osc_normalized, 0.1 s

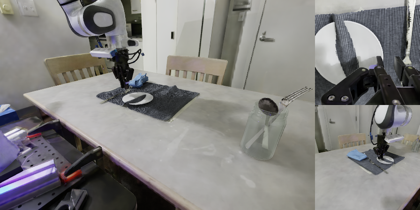R 503 102 60, 2 -5 -100, 6 100 -5, 24. Camera 45 -443 299, 71 55 -44, 61 -79 -1

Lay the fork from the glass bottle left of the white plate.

[-0.003, -0.049, 0.018, -0.008, -0.007, -0.021, 0.46]
